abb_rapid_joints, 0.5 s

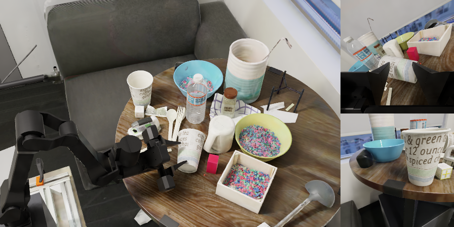R joints -6 115 39 62 -8 24, 482 -23 81, 97 5 -23, -6 -90 -43, 52. Camera 202 -591 989, 26 60 -76, 92 -40 0
MoveAbsJ [-5.7,114.7,39.4,61.7,-8.2,24.2], vmax, fine, tool0;
g_MoveTo 52.1;

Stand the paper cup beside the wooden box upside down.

MoveAbsJ [-3.8,125.1,41.8,71.2,-5.7,7.5], vmax, fine, tool0;
g_MoveTo 52.4;
